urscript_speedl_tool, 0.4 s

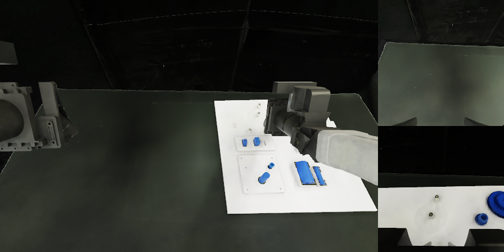R 247 499 338, 1 62 79, 100 0 -1, 25. L -264 305 194, 0 67 75, 100 -1 1, 73. Camera 539, -1 83 56, 100 2 0

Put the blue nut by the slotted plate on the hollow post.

speedl(in_tool([-0.019, 0.000, 0.006, 0.00, -0.04, 0.00]), a=5) # right
rq_move(164) # right
speedl(in_tool([0.000, 0.000, 0.000, 0.00, 0.00, 0.00]), a=5) # left
rq_move(5) # left
